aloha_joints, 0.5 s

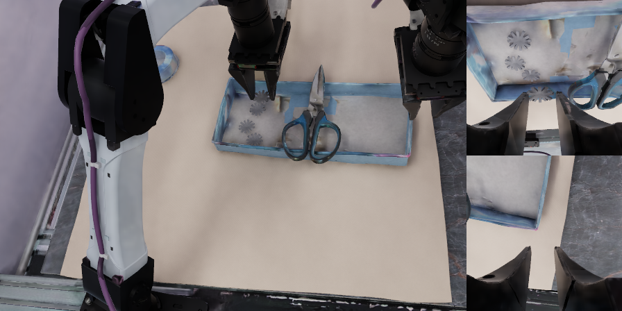R joints 36 112 98 -58 4 25, 332 -57 123, 26 13 -96, 20 -98 -7, 28. L joints -16 125 109 -72 0 -15, 376 190 83, 0 0 -100, -2 -100 0, 28. Camera -82 -29 703, 45 32 -84, 24 -94 -23
[-0.276, 2.177, 1.899, -1.259, -0.004, -0.260, 0.32, 0.622, 1.954, 1.705, -1.015, 0.067, 0.433, 0.32]

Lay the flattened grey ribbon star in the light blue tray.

[-0.309, 2.229, 1.902, -1.224, -0.003, -0.317, 0.31, 0.622, 1.954, 1.705, -1.015, 0.067, 0.433, 0.32]
